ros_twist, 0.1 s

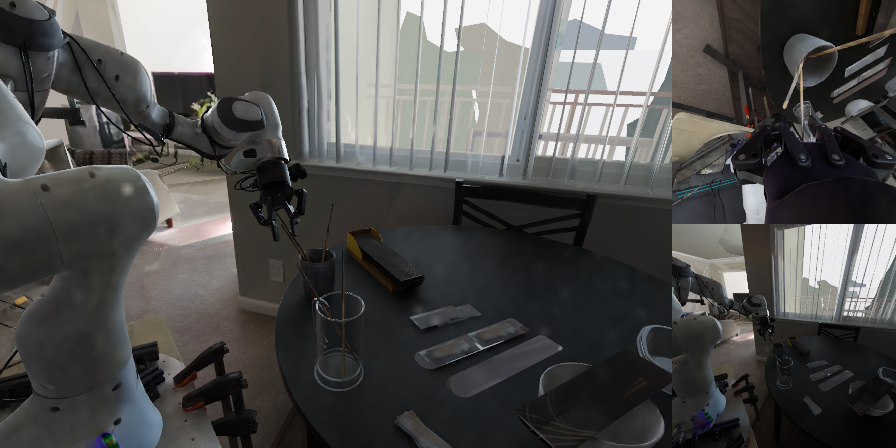R 411 237 186, -11 -57 -81, 73 -60 33, 42. Camera 52 -504 562, 51 76 -39, 83 -56 1

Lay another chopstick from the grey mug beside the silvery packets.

twist: {linear: {x: -0.003, y: 0.003, z: -0.003}, angular: {x: 0.00, y: 0.00, z: 0.00}}
gripper: {position: 0.042}
